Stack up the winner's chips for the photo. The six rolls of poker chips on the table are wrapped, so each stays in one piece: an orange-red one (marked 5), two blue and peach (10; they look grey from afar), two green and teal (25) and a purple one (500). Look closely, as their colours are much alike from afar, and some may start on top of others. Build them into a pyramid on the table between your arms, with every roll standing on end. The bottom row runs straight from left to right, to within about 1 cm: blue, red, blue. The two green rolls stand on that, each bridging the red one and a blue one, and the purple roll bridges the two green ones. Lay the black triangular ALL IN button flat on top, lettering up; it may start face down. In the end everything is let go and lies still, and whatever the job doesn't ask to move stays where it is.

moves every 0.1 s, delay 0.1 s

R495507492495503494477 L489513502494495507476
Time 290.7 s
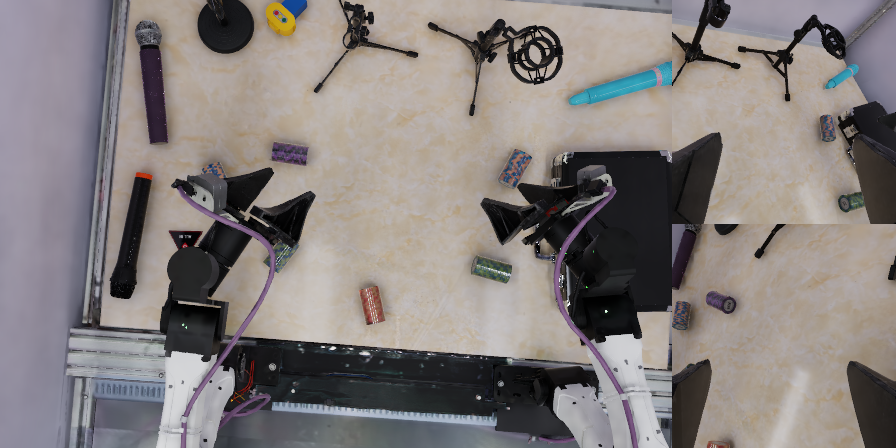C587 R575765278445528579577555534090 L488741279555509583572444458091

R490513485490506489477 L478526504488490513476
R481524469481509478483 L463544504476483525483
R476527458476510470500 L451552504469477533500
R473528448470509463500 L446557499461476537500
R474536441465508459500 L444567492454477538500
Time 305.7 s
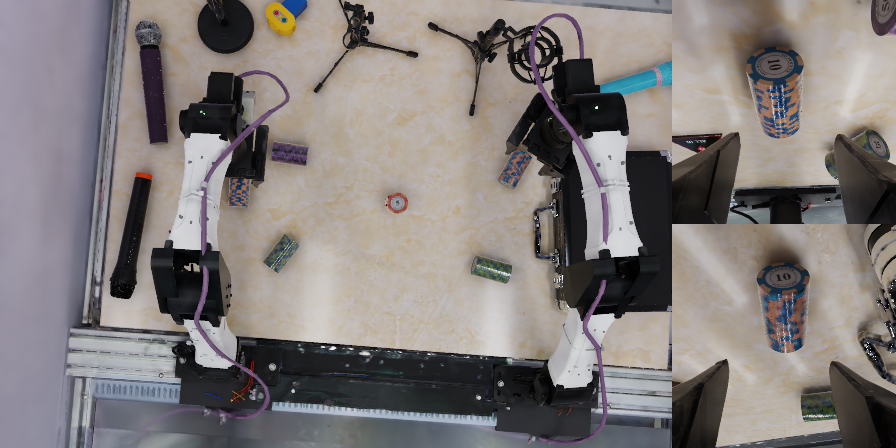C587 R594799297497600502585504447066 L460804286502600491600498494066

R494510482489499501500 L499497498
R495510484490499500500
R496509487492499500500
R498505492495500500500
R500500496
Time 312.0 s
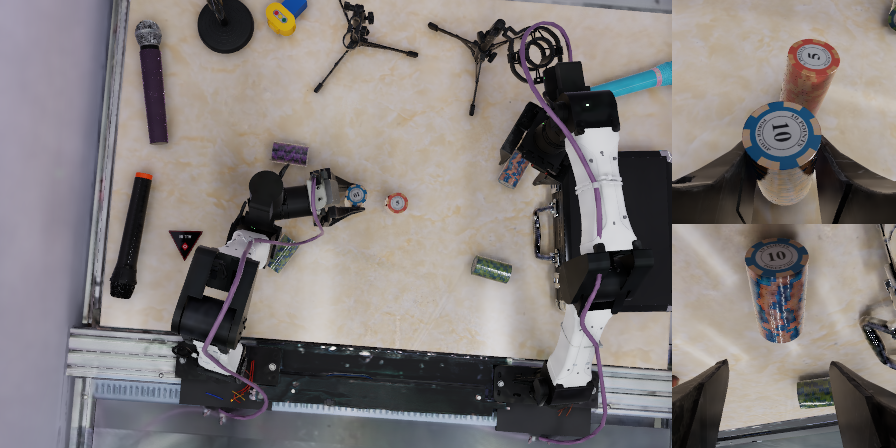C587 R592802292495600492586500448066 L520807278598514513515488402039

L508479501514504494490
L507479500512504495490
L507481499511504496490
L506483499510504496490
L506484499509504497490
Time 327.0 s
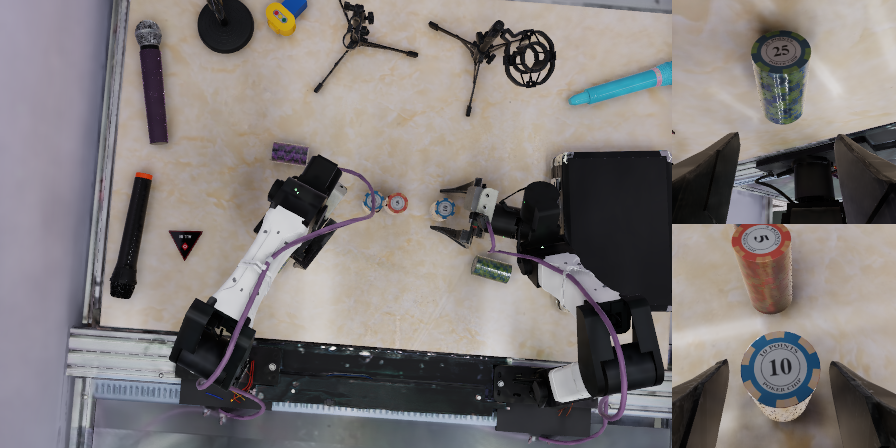C587 R554809274407527524525502597066 L482802254490598485580499440066

hold
hold
hold
hold
hold
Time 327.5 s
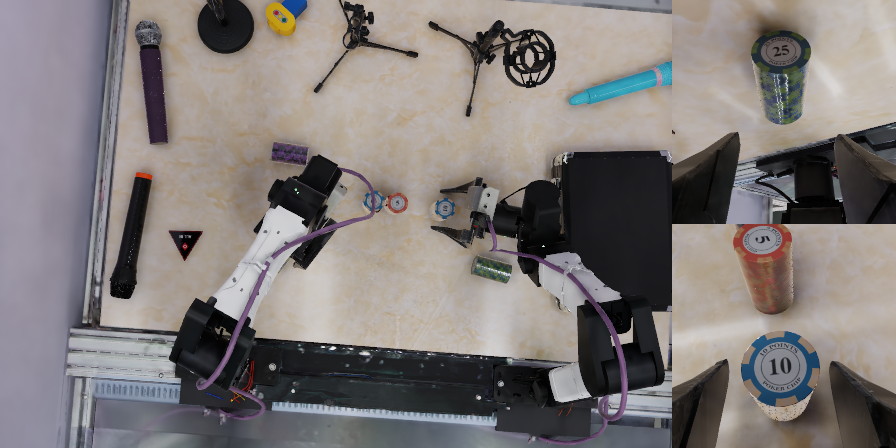C587 R554809273406527522524503597066 L482802254490598485580499440066

hold
hold
R500500501500501500461
R500500501500501500461
R500500501500500500472
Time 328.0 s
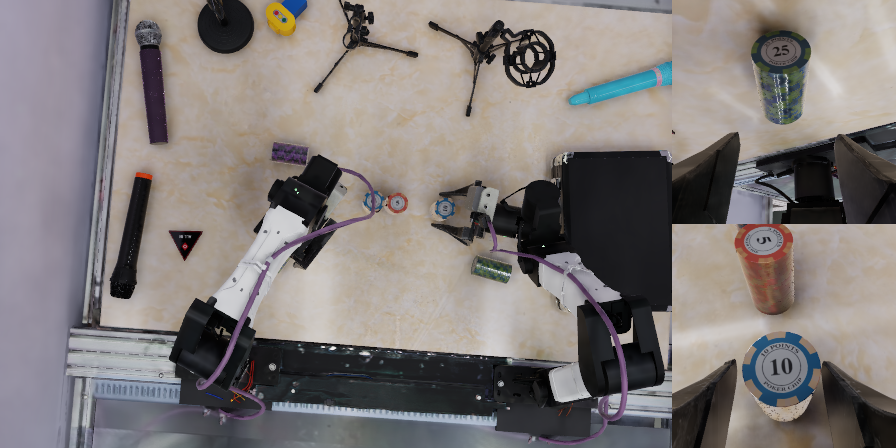C587 R554809273406527522524502597047 L482802254490598485580499440066

R500501500500500500490
R500501501500501500490
R500500500499501500490
R497492502
R494483504
R484482506
R476482509501501501490
R478484508
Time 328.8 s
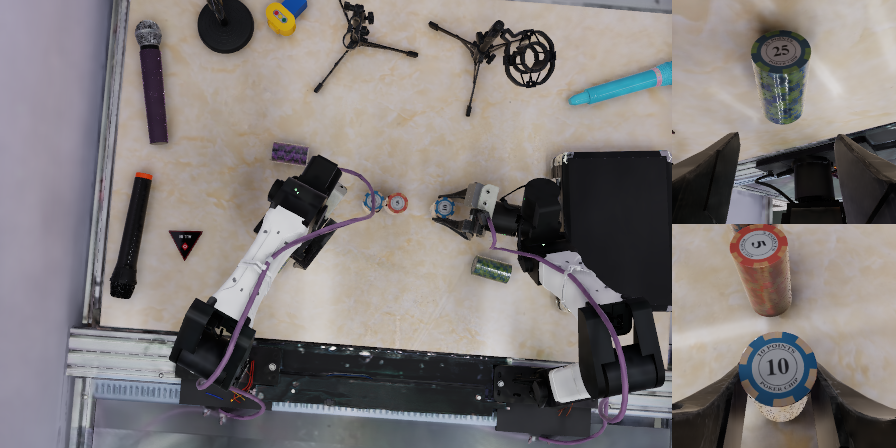C587 R553808274407528523525505597039 L482802254490598485580499440066

R485487506503500502490
R495489509503502502490
R497490509504502501490
R497490509505502501490
R497490509505501501490
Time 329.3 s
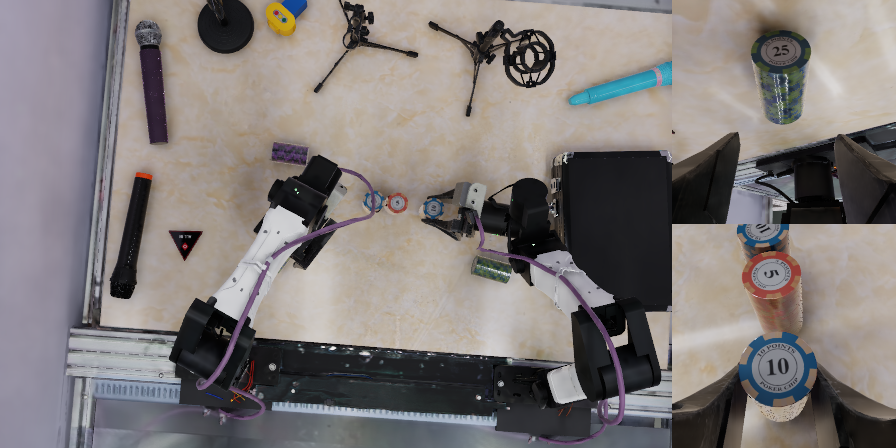C587 R548807273406528521524506597039 L482802254490598485580499440066

R498490508505501501490
R499492507504501501490
R499495503
R500497501
hold
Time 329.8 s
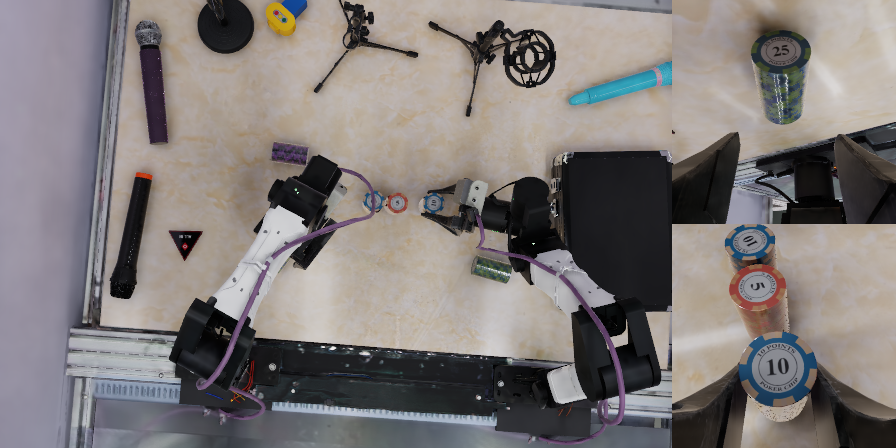C587 R548805276406526524525503597039 L482802254490598485580499440066

hold
hold
R494504499 L500515502
R488508499 L500529503501500499500
R486512499 L500539502
R486517497 L501541504
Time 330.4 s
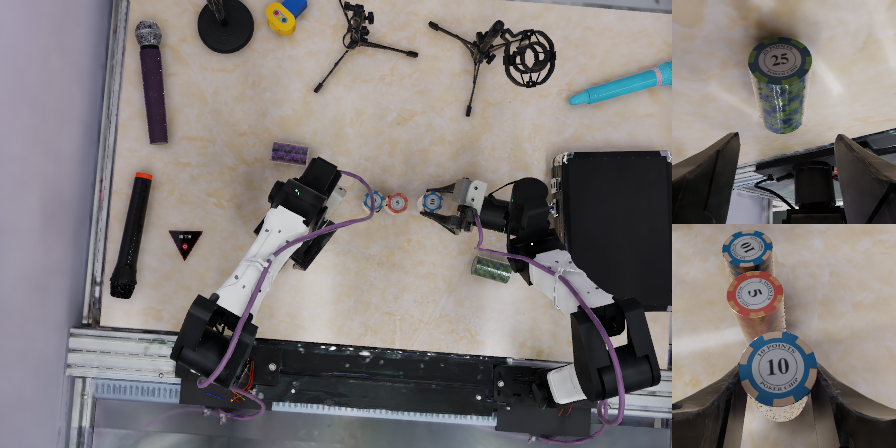C587 R547804276406525524525501597039 L481807252489598483580499440066

R492521497 L502532506503500499500
R496522497497500499490 L502525507503500499500
R498518497497500499490 L502515507503500499500
R499516495497500499490 L501508506
R499514495497500499490 L501503505
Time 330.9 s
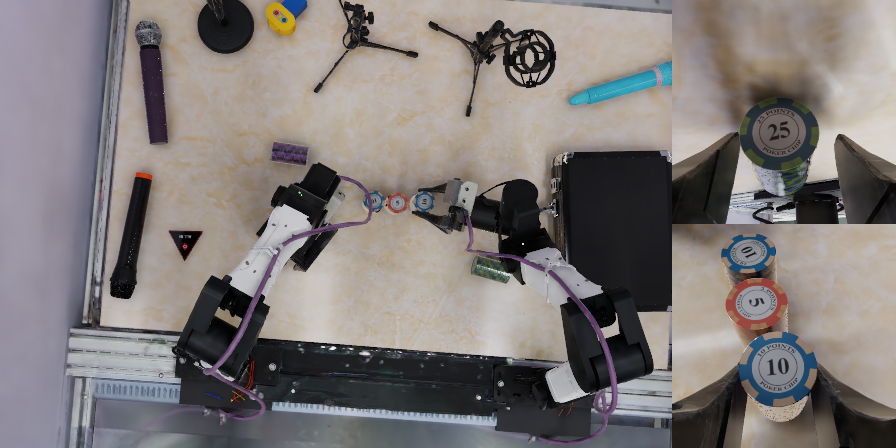C587 R544806277406525524525500597039 L481818252489598483580499440066

R499513494497499499490 L500501504
R499514494496499499490 L500500502
R499515493496499499490 L500500502
R499514493496499499490
R499510494497499499490
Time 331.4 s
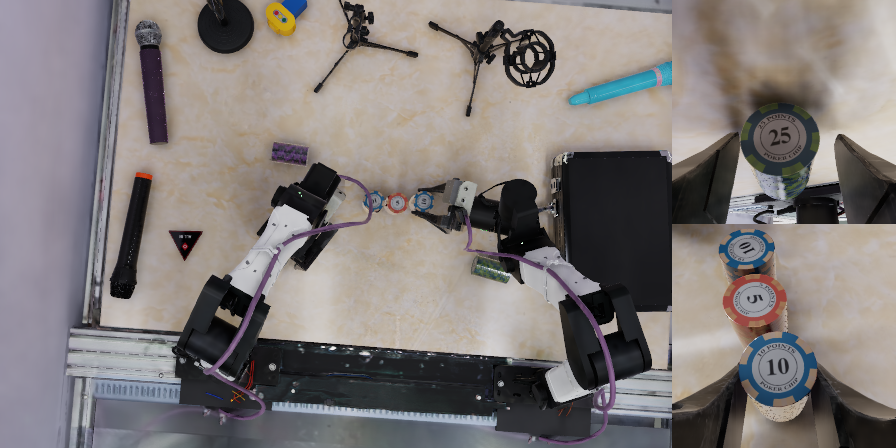C587 R544808277406525524525501597039 L481818253489598484580499440066

R500505495
R501503496
R501503496
R501503497
R501503497
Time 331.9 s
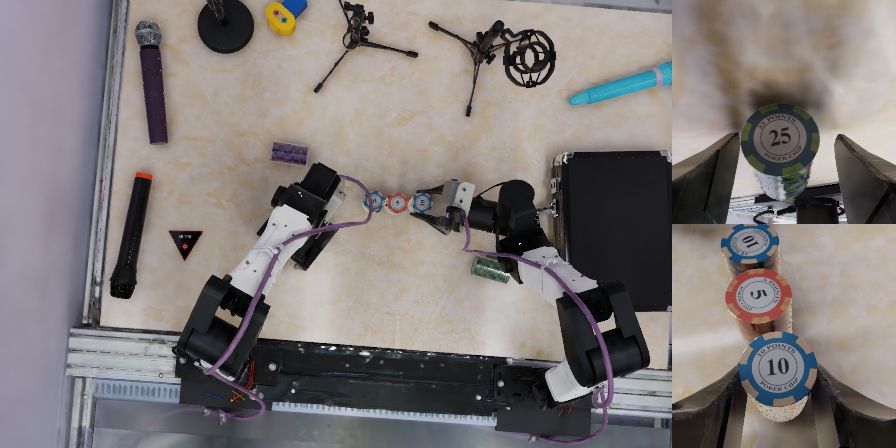C587 R543809276406525524525501597039 L481818253489598484580499440066

R501503497
R501503497
R501503497
R501503497
R501503497
R501503497
R501503497498500500529 L500500501500500499461
R501503497498500500529 L500500501500500499461
R501502498499500500523 L500500501500500499472
R499498503 L501500500500500499490
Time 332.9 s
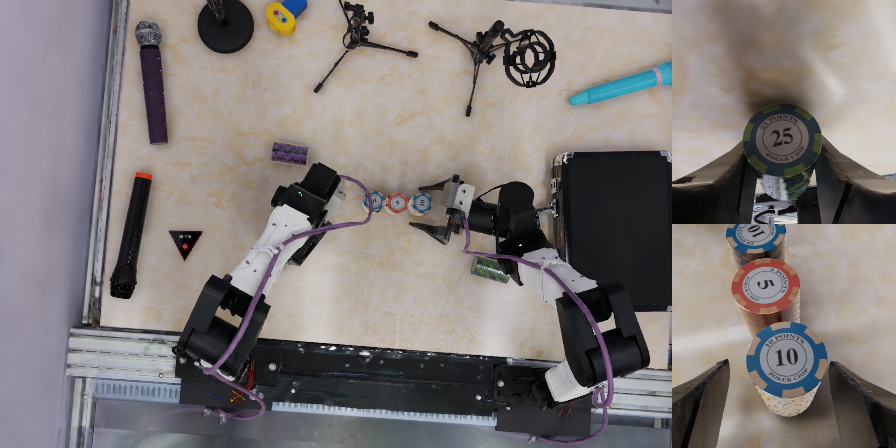C587 R544810275406527523525503597066 L481818253489598484580499439038

R499496504 L501500500500500499490
R499496504 L501500500500500499490
R499496504
R510495499501499500500 L503492502506501495490
R521494494 L505484505511501491490
R538491488499499500500 L510470509523501482490
R552487484498500500500 L515457514532501474490
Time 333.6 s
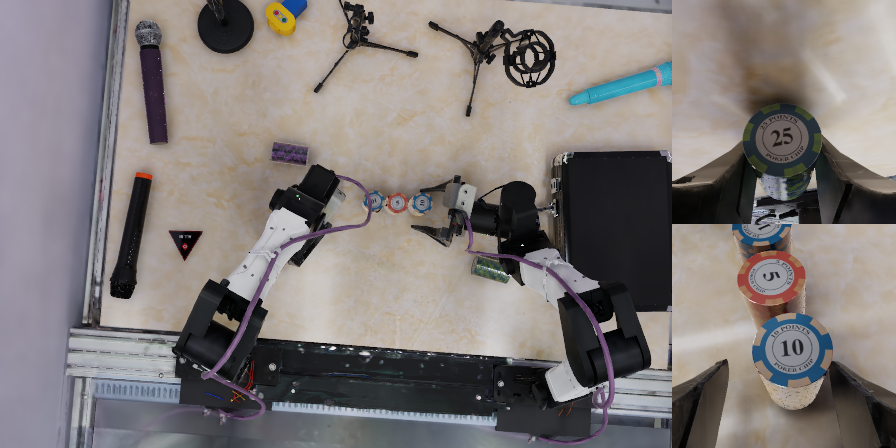C587 R546810274406527522524505597067 L481817253492599489579500439039

R543475487501500500500 L521445519540500466490
R527467490503498500500 L527440525544501463490
R510476490502497500500 L533439531547501461490
R501488491501496500500 L536437533548501461490
R501497496 L539433535550501460490
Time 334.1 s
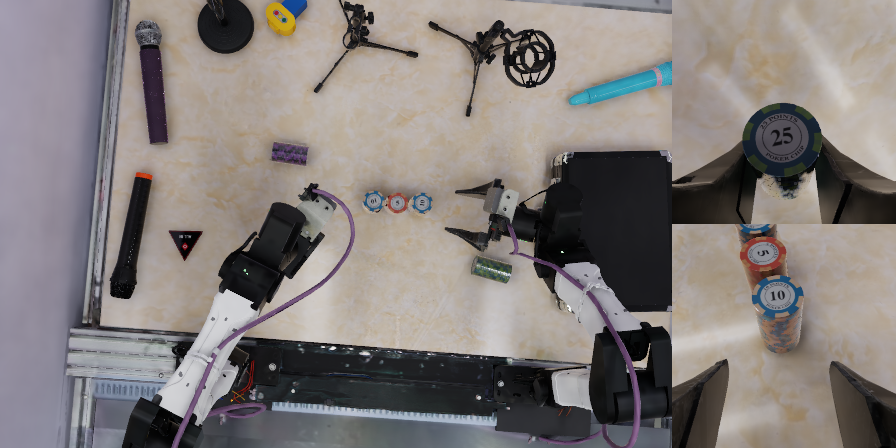C587 R559801272406525525526503596067 L486799257528589536579501438039

R500498499 L540427537552500458490
R501497500 L540426536552500458490
R500497501 L540425534551500459490
R500496502 L543435532542500465490
R500496502 L547443530535500470490
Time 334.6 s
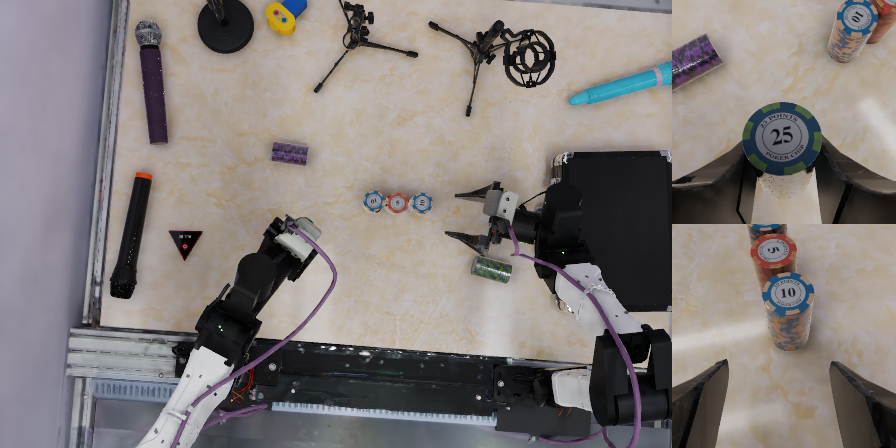C587 R559801270406526523525504597067 L494788264553547571579503439039

R500496502 L560438538528500475490
R500498501 L570433546524499477490
L575444548520499480490
L575448550520499479490
R500498501 L554466538517498481490
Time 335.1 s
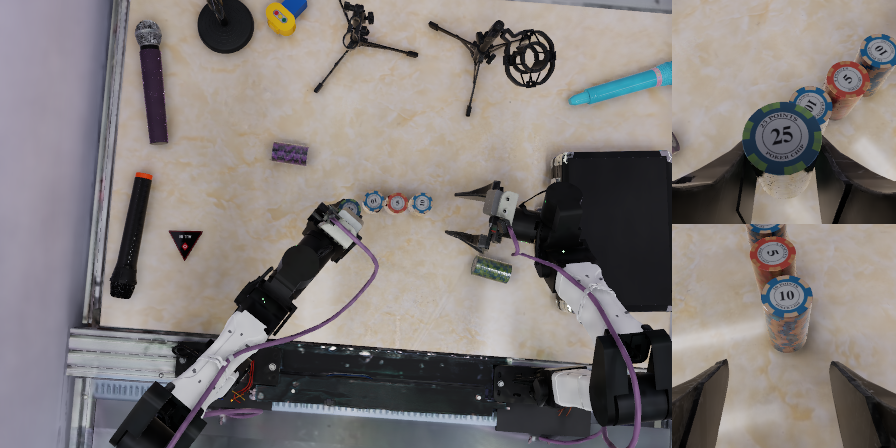C587 R559801271406526523524503597067 L516790274561534572576503435039

R500498501 L535488527512497485490
L519482517510497486490
L513478510509498488490
L509478505506498490490
L508478503505499491490
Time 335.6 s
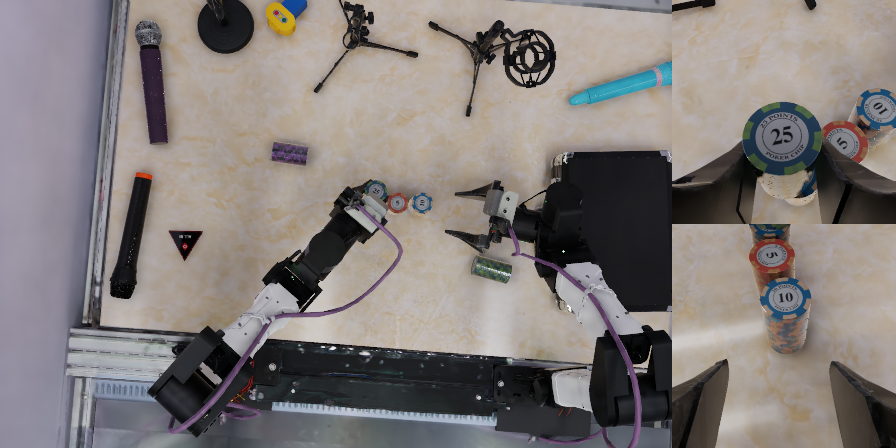C587 R559800271406526523524502597067 L526793282562526574576503435039

L507478503505499491490
L507478503505499491490
L507478503505499491490
L507479503506499492490
L505480504506499493490
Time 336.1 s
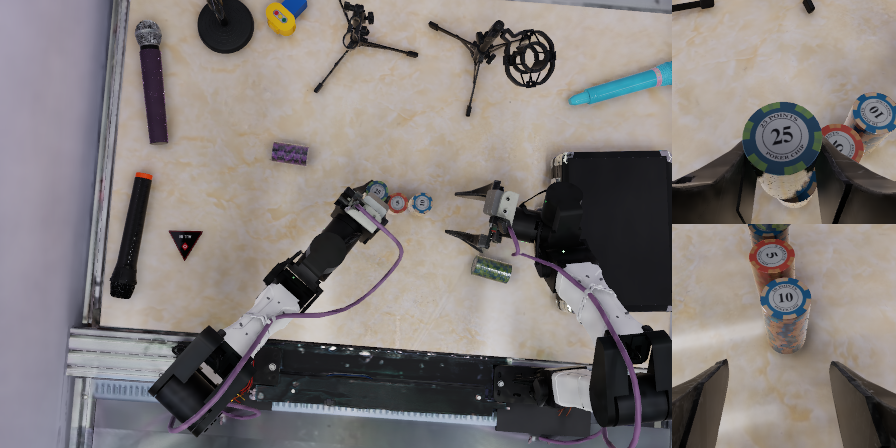C587 R559800271406526523524502597067 L527792281562524575577501436039

L503483504505499495490
L501489503503500497490
L500493502
L500496501
L500497501
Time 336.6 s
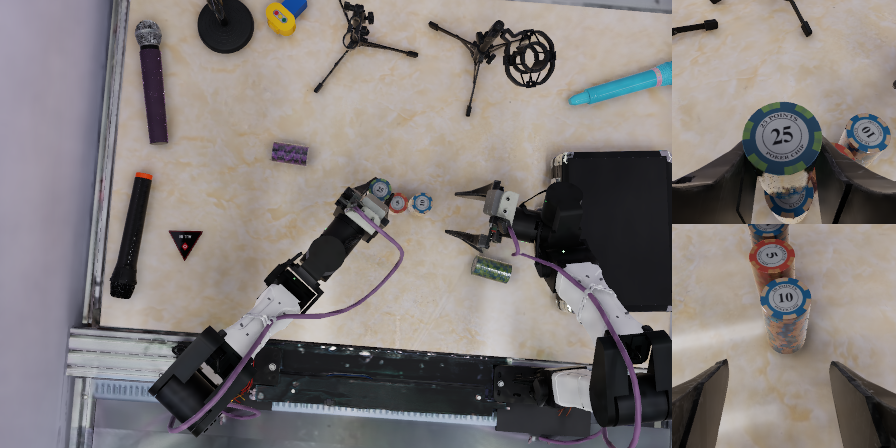C587 R559800271406526523524502597067 L528788282562518576577500437039

L500497501
L500497501
L500497500
L501497500
L501497500
L501497500
L501497500
L501497500
L501498500
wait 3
